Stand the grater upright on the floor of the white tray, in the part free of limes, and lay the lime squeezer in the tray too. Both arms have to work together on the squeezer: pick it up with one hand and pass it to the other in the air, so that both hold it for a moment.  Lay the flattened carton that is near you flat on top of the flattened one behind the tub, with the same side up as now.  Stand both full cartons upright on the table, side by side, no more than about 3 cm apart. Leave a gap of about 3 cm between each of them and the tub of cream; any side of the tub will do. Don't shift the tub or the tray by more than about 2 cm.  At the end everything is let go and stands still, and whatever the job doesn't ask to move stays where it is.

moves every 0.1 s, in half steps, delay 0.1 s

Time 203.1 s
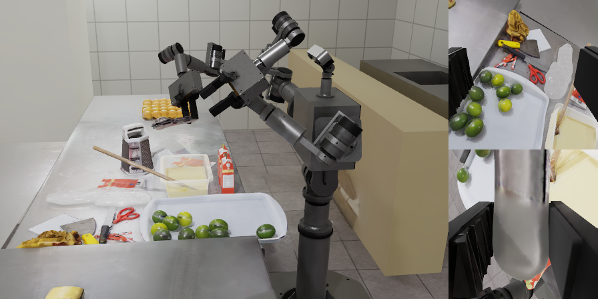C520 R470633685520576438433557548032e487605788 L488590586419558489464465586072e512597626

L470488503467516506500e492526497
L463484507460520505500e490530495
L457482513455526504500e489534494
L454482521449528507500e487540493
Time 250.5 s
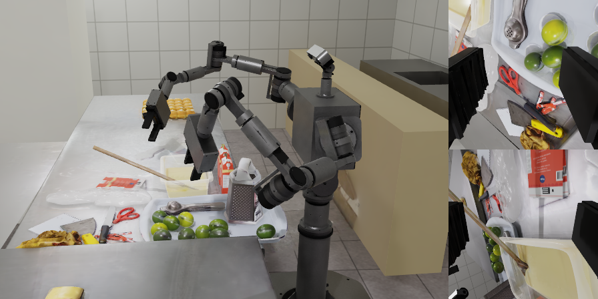C520 R426654711477557421516582555072e489606824 L477641586477583550533555424051e544626535

hold
hold
hold
hold
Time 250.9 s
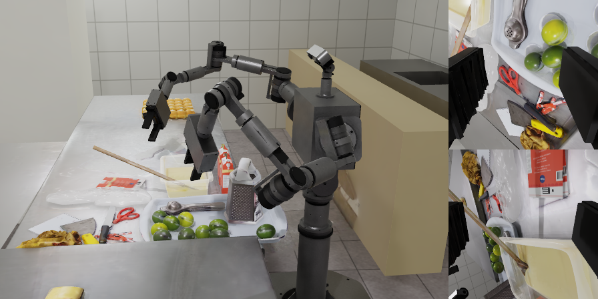C520 R426654711477557421516582555072e489606824 L477641586477583550533555424051e544626535

hold
hold
hold
hold
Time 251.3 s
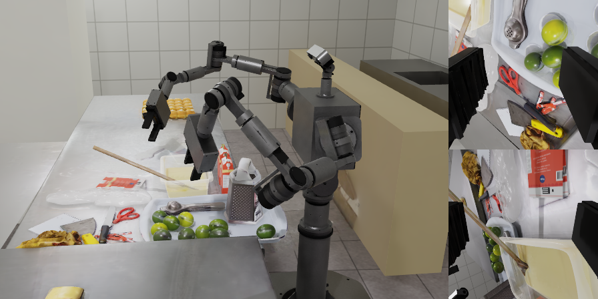C520 R426654711477557421516582555072e489606824 L477641586477583550533555424051e544626535

done
